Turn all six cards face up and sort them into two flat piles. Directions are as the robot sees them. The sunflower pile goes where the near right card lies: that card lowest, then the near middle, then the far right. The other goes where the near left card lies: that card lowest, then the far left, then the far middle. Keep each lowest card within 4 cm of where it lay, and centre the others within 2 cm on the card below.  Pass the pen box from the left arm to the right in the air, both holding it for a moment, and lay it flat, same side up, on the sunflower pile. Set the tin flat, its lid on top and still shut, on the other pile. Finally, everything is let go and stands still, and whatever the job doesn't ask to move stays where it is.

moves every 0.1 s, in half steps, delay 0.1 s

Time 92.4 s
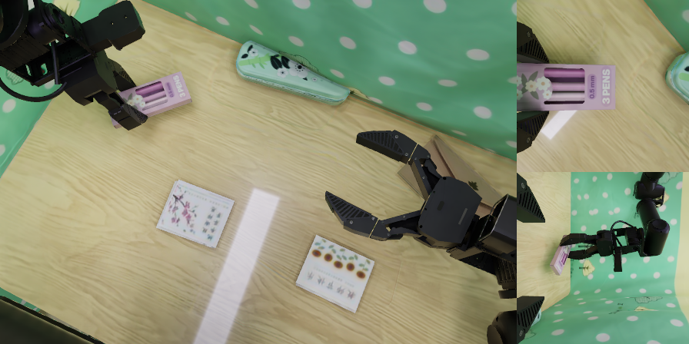C575 R527644295415519548549497587088e582620176 L449680329519598507536500407056e371605294

R463538524495496489500 L561490475500516500490e538486533
R461538525494496487500 L556490482502516499490
R459544526493496486500 L563490479502518499490
R467530518496496491500 L549494481501514502490
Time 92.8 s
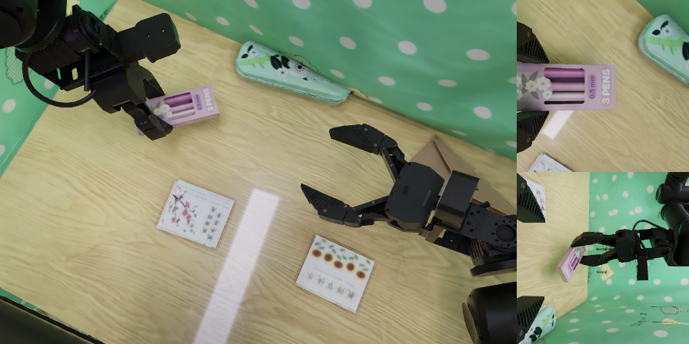C575 R520654300416531545546497589088e581624182 L462678324521598505525500403056e379605300

R467530518495496489500 L545496483501516502490
R464540522492494484500 L550496483500520500490
R461534521491492482500 L551496478500524500490e537470527
R464526517491494482500 L544496481502524499490e532460525
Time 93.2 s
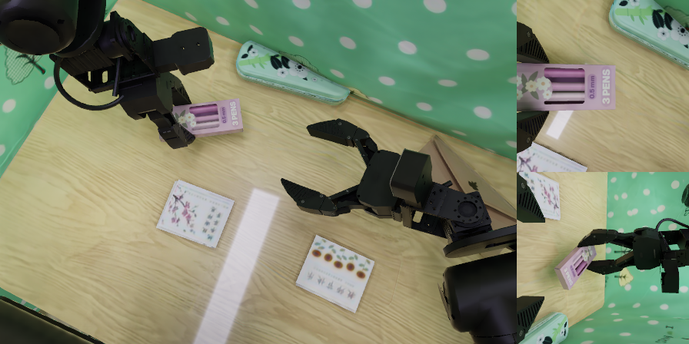C575 R514662303418542540543498590088e580627189 L473677319521598502512499401056e388604305

R471520514493494481500e490512540 L534498488503524501490
R473518513493492481500e491510542 L530498488501524502490
R477512511492494484500 L525498488501524502490
R480510509491494482500 L520500491503522501490e517452516
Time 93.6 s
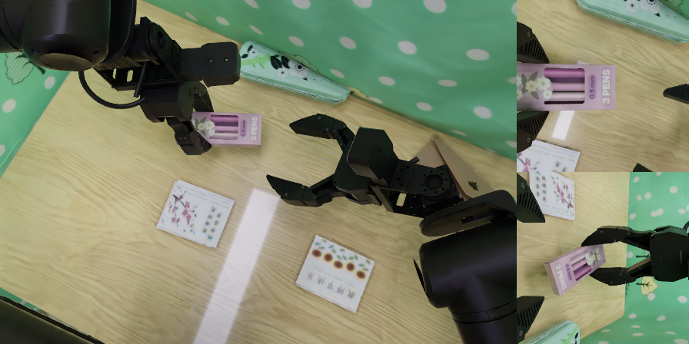C575 R509668306424556534539499592088e579628198 L480676317521598498496499400056e393598309

R483508506491492482500 L514500491501522502490e513450514
R483504506493492481500 L507500497501524502490
R486504507494494483500 L509500500503522501490
R485502505494494487500 L506502495501522502490
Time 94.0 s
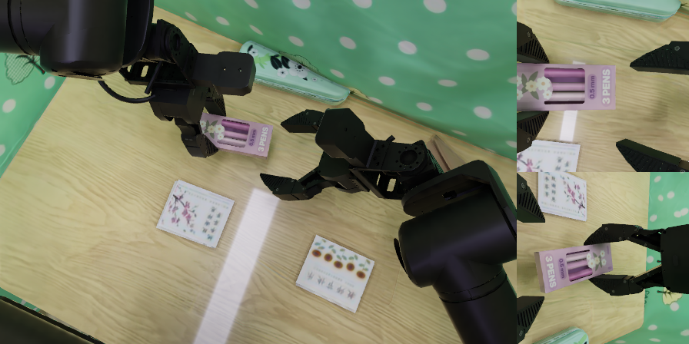C575 R507671307431568526536500593088e579627206 L484676315521598495479500402056e396591311

R487504506497496493500 L508502494500520500490
R487504506 L507502497500518500490
R488508503 L507502497501510502490
R490508503 L506502499
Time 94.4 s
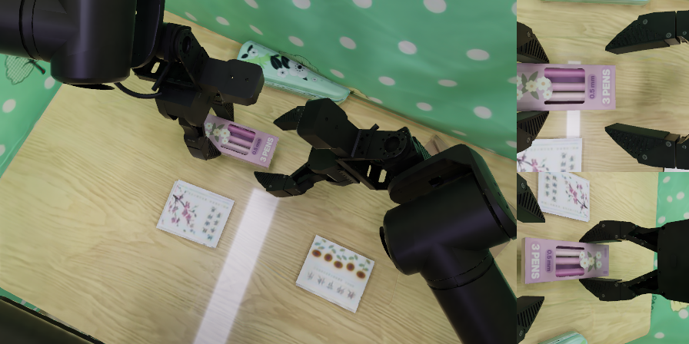C575 R505672307434571523534500594088e578627211 L486676314520598493466500406056e398588312

R491508504500500500472
R491508504500500500472
R492504502501500502464
R495500503501500502478
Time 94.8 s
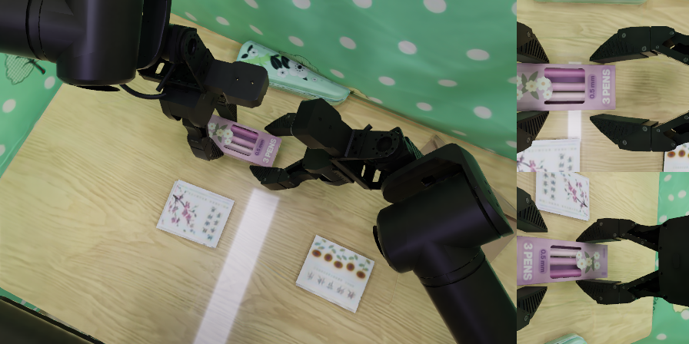C575 R504674308434571523534501594063e577628211 L487676314520598493466500406056e399588312

R498500501500500500488
R497500499500500500490
R497500499500500500490
R497500499500500500490
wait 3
L501498502
L501496502500500500540
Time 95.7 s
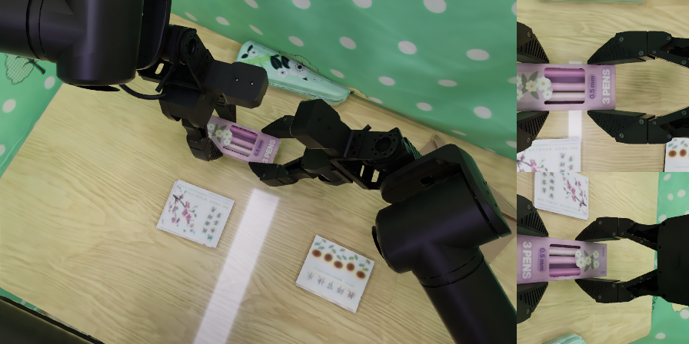C575 R503674308434571524534500594056e577628211 L487676314519598493466500406056e399587312

L500496500500500500540
R509500496 L498486501499500498537
R520498491 L496478502499500498520
R540498477 L505470511501500497508
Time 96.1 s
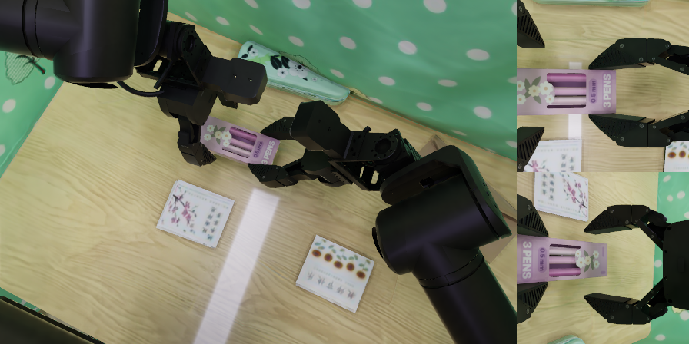C575 R504674307433571523534501594056e577628210 L487674315520598493466500406095e399586312

R550498465 L512466516500500496500
R555502454499504498490 L518474524
R553502448 L520484528503500496500
R546502452 L517490523
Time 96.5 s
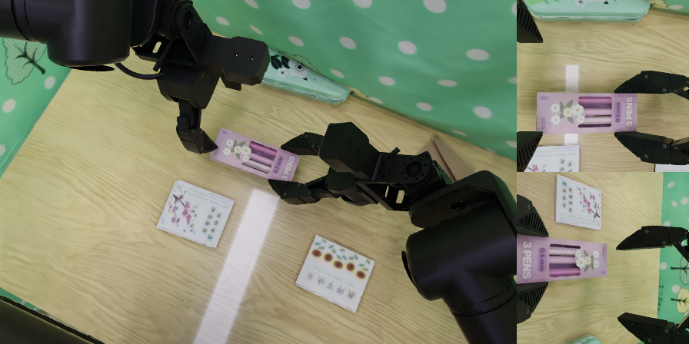C575 R512674299434571524535501594056e582624201 L489669319522597494467502406100e399584312

R546504452 L516494519499500498500
R546502447 L519496522500500496500
R548504444499502498490 L519498522
R548506442e520450435 L518502520
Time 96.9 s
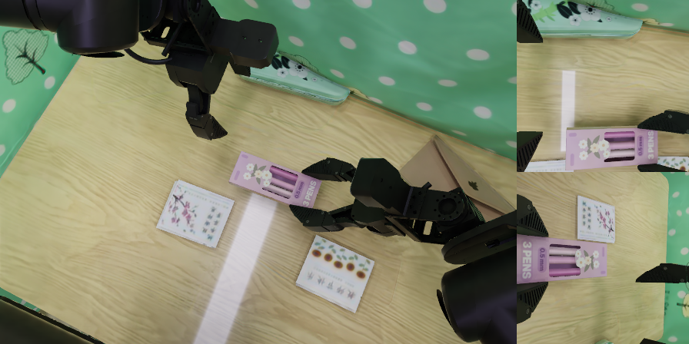C575 R521674289434571524535501594056e588616189 L493667324525597495467504406100e401583313

R548508439499502498490e519442438 L521502521499500498500
R547508440 L522502523501498497500
R545510436499502498490 L522506523501498497500
R547512436 L525508524500500496500
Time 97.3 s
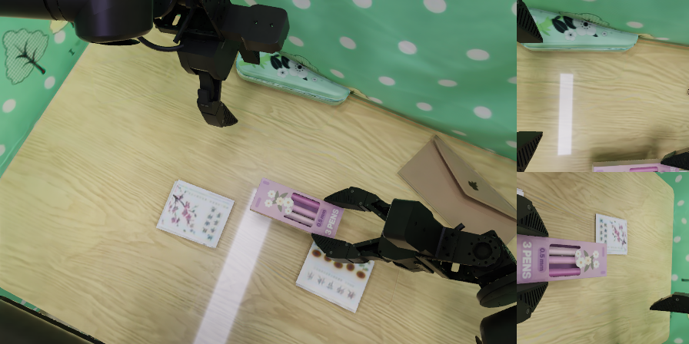C575 R529674278434570526536500593056e592603179 L497667329527596497468505405100e404583313

R539514446 L518508518
R537516447496502497490 L518512520
R536514445 L526514523501500497500
R540524439494498496490 L527516525500500496500e520524499
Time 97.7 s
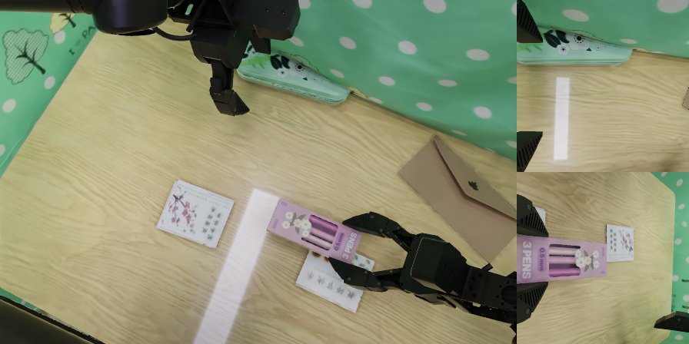C575 R536675268434569529538499592056e597581180 L502668335529596497468507406100e408585314

R532522447 L525516524500500496500e520524499
R527514465499502498490 L522516518
R525512473 L519516517500500496500
R518512478499502498490 L516516515
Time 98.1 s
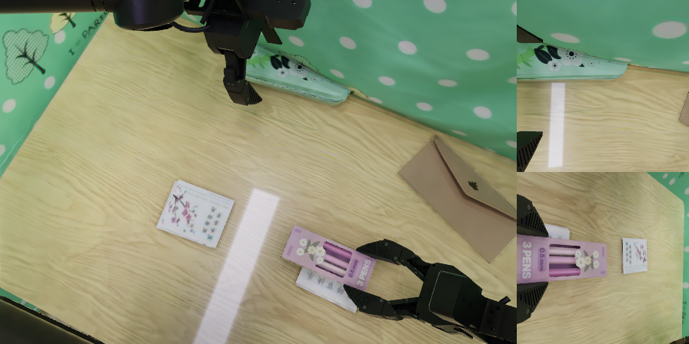C575 R542679259434570527538500592056e598569185 L507671340532595499469509406100e412588314

R516510481 L513516509500498496500
R514508487 L513514505
R513508489500502500490 L509514505500500496500
R510508493 L509512505
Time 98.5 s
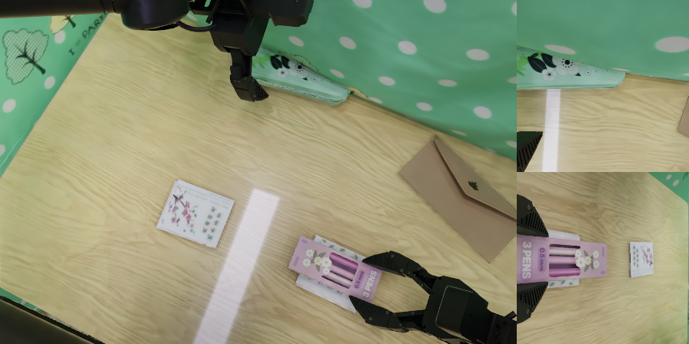C575 R544681255435571527539501592056e598568185 L510674343535594500470511405100e413590313

R508508494502502499490 L505512502500500496500
R506508495 L505512502
R505510493499502498490 L504514498500498496500
R505512497 L504514498
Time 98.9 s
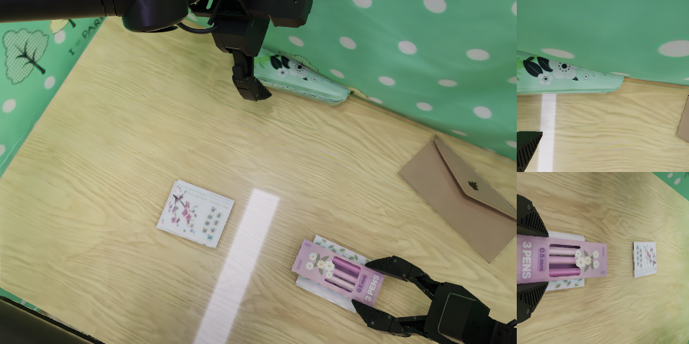C575 R545682254436571529541500591056e598569185 L511675345538593501471513405100e413592313

R504512498 L502514495498500496500
R503506501 L503510496
L498506496
L498502496
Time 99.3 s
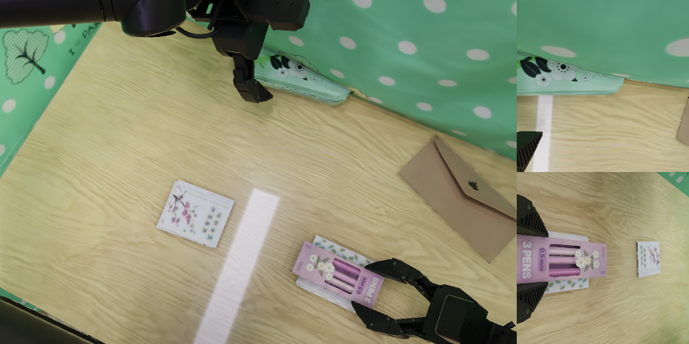C575 R545684253436571529541501591056e598570184 L511677345540592502472514405100e412594313

L500502496
L502502495
L502502495
L500502496
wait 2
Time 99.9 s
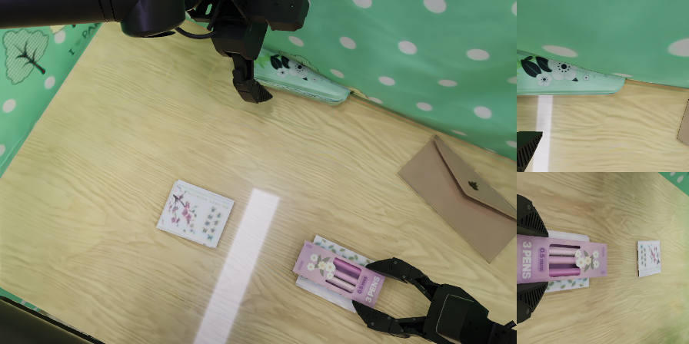C575 R546684253436571529541500591056e598570184 L511678345540592502472514405100e413594313

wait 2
R500506500501502502490 L516516519
R500514500 L532532540
R499512498 L524532535
R500508500 L513538518
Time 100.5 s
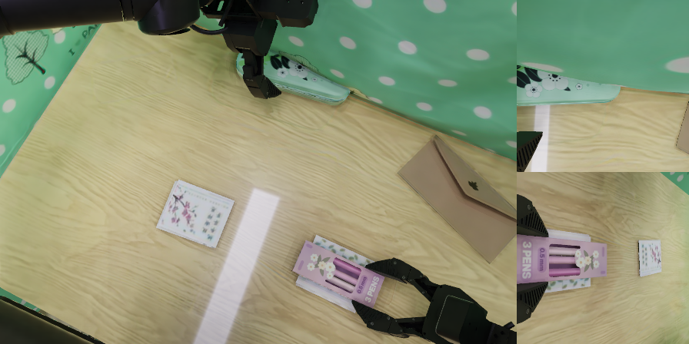C575 R546686253436571529542500591056e598572183 L516681349540592501471514405100e418596312

R500506500 L515548508
R499504498500500500532 L515548499501502502495
R499502498500500500532 L508536503501500502495
R504498498500500500526 L504520505500498500487
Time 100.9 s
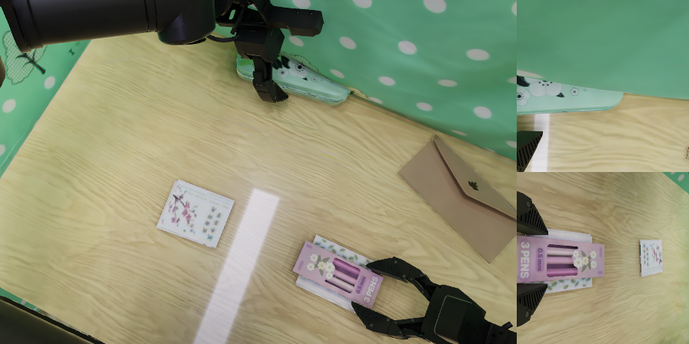C575 R546686253436571529542500591069e598573183 L519689350540592501470514406098e424600311

R507494497500500500510 L500510504500498500489
R513486494 L500504504500500500468
R514480493 L502502504500500500472
R516464492 L498502501500500500480
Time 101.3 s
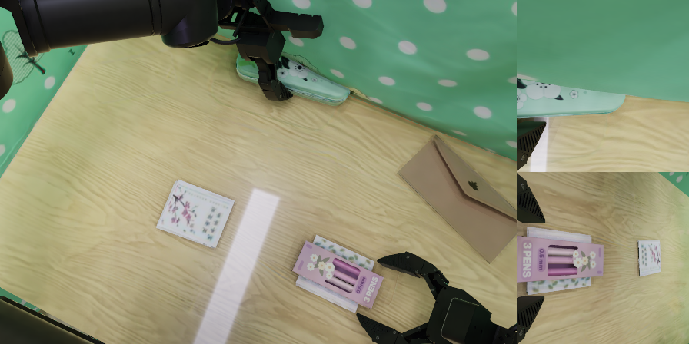C575 R547684253436570530542500591087e598570184 L520691350540592501471514405079e426601310

R517448490 L498502501500500500487
R514448491 L495492494501500502487
R510454493 L492484488501500502487
R506462495 L484474472
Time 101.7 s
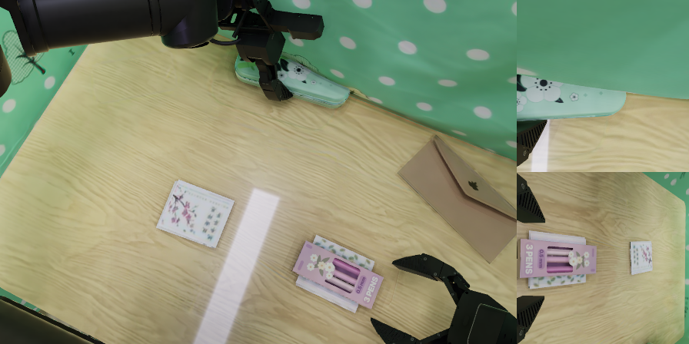C575 R550675251436571530542500591087e597558188 L519690349539592501470514405076e424601311

R505466497 L477466460
R503476496 L471468448
R501480497 L470472441e438502501
R501486497 L472478447e447506496
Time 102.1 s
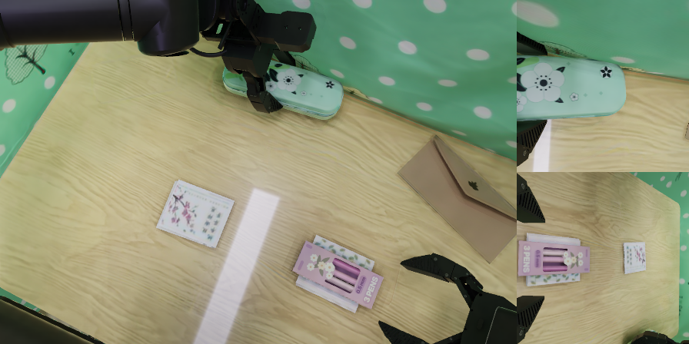C575 R551668251436571530542500591087e595551190 L513685341539592502471514405076e415598312

R501488497 L474482446
R499490498 L468484442499502498490
R499490498 L462486438
R499490498 L464490438
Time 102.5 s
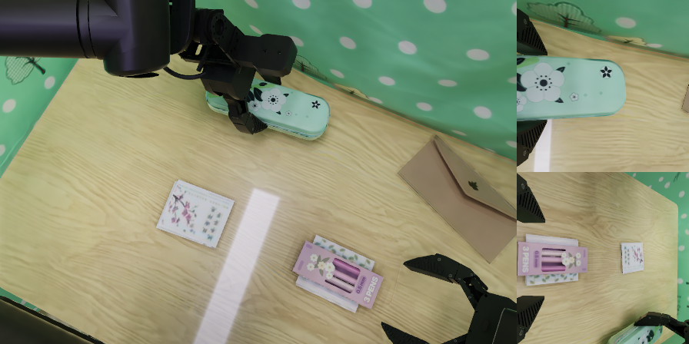C575 R551666251436571530542500591087e594549190 L506682330539592501470514405076e404599311

R501490497 L464490438
R500490500 L464492438
R500492500 L462492438499504498490
R499492498 L461494437
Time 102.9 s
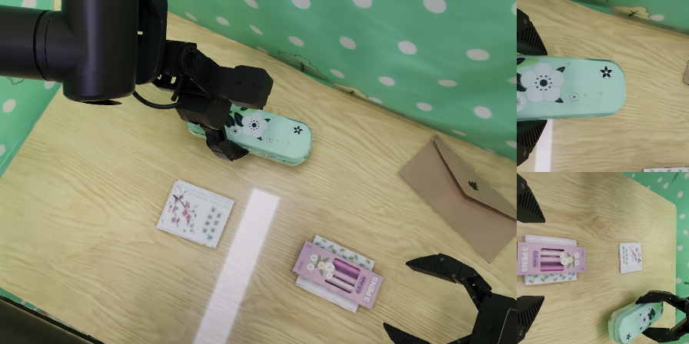C575 R552664251436571530542500591087e593547190 L498681317539592501470514406076e395599309

R499492498 L462496438e460518481
R499490498 L464498438e464520480
R499490498 L464500438
R499492498 L470500450
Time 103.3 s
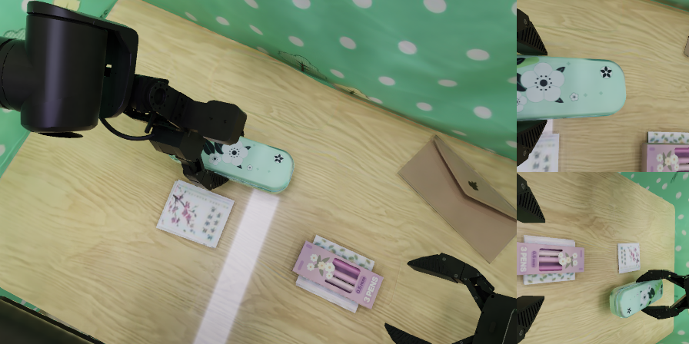C575 R552662251436571530542500591087e593545190 L490681305540592500469514406076e386602305

R499496498 L471500454
L468502451
L468504451
L473504457500502500490
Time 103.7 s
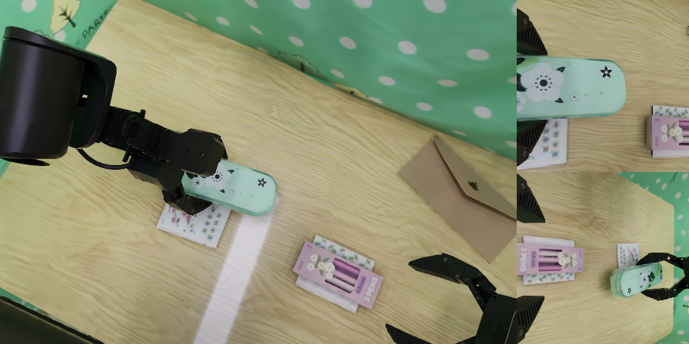C575 R552662251436571530542500591087e592545191 L483682295540592500469514406076e380603302

L480504467
L481506469
L483506475
L485506478498502501490
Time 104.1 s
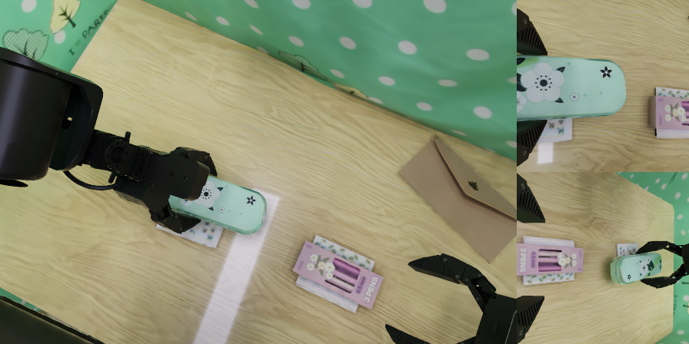C575 R552662251436571530542500591087e592544191 L479683288540592500468514406076e377603299

L488506484
L489506487
L492506488
L495504489500502500490
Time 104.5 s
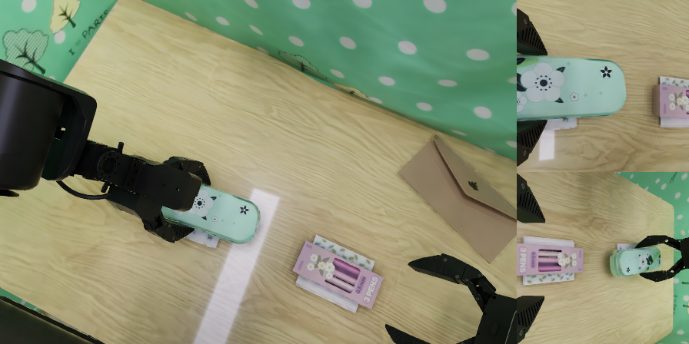C575 R552662251436571530542500591087e592544191 L477684285539592499468513406076e375604298

L496506491
L495506494
L495508494
L498510496
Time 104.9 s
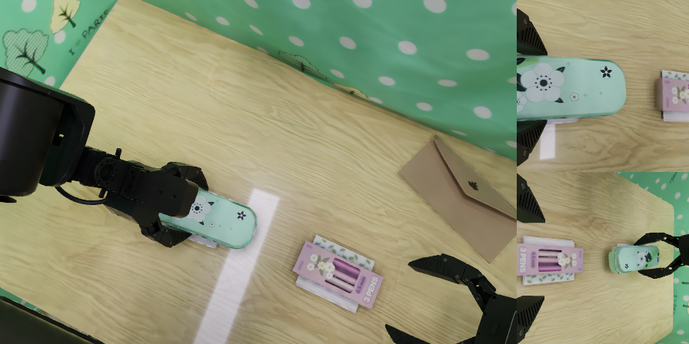C575 R552662251436571530542500591087e592544191 L476685283539592499467513407076e374604297

L498506496
hold
hold
hold
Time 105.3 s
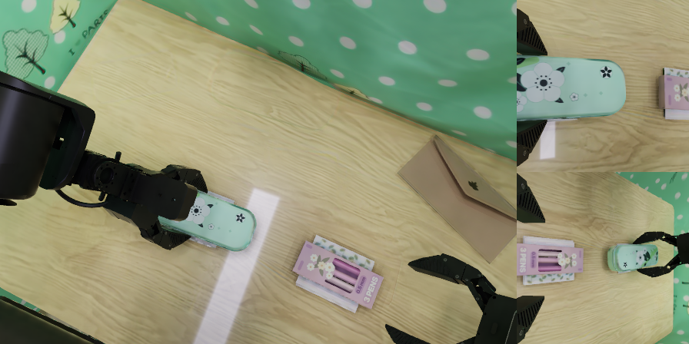C575 R552662251436571530542500591087e592544191 L475686283539592499467513407076e374604297

hold
L502508504
L503514505
L499514503
L500510500
L500504500500502500525
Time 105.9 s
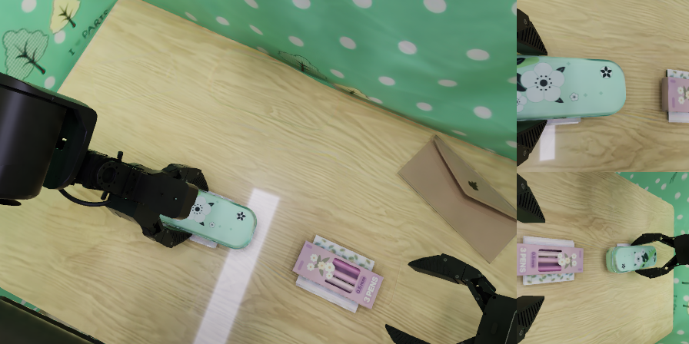C575 R552662251436571530542500591087e592544191 L476688284540592499467514407076e374605297

L499502498500502500525
L497494499500500500520
L496488500500500500509
L492482502497500499500
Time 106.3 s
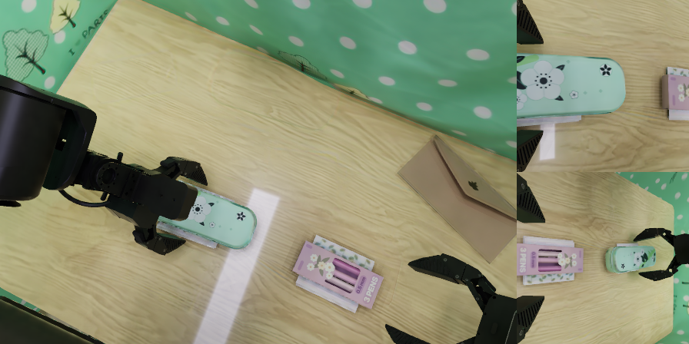C575 R552662251436571530542500591087e592544191 L475688283540592499466514407099e373604296

L489478501494500496500
L483462506489500492500
L477448509487500491500
L472442516487500491500
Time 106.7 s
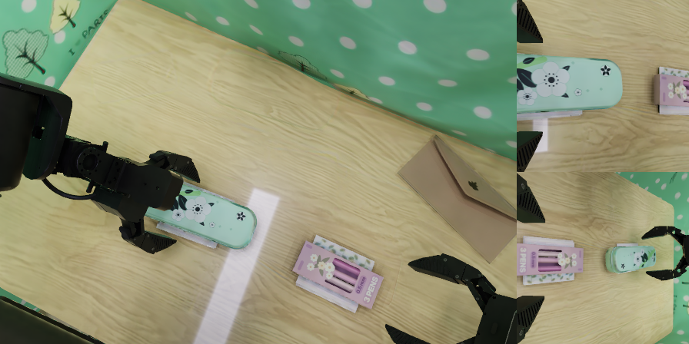C575 R552662251436571530542500591087e592544191 L472682283543590492466508406100e367599293

L472440516486502489500
L469442524489500492500
L468444526490498494500
L484466517496498495500
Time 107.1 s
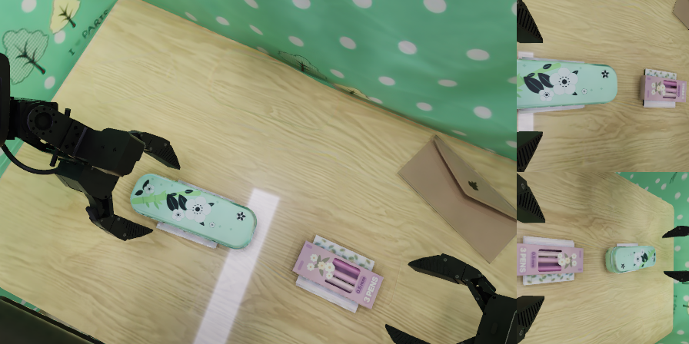C575 R552662251436571530542500591087e592544191 L466670285549586482465501406100e357591285

L494490512
hold
hold
hold
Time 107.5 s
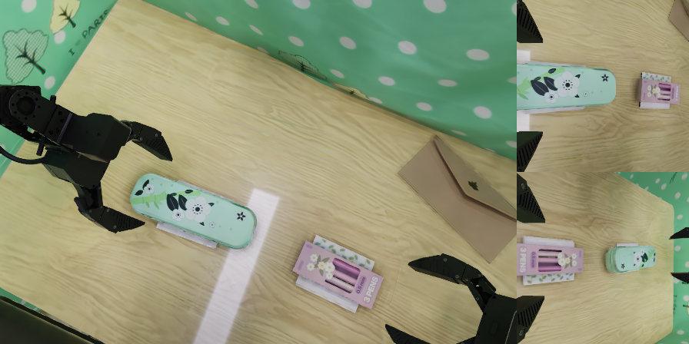C575 R552662251436571530542500591087e592544191 L465668287550585482466500406100e354589282

hold
hold
hold
hold
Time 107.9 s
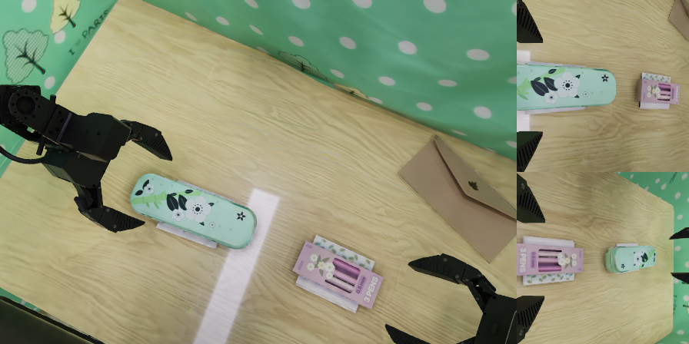C575 R552662251436571530542500591087e592544191 L465667287550585482466500406100e354589282

hold
hold
hold
hold
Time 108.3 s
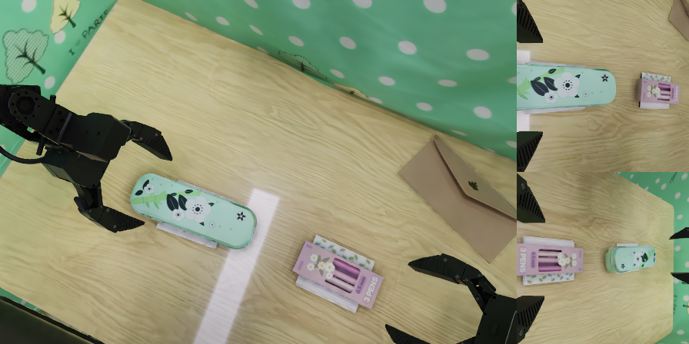C575 R552662251436571530542500591087e592544191 L465667287550585482466500406100e354589282

hold
hold
hold
hold
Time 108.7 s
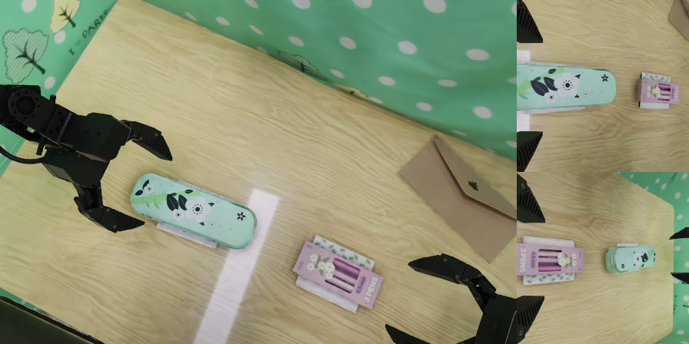C575 R552662251436571530542500591087e592544191 L465667287550585482466500406100e354589282

done
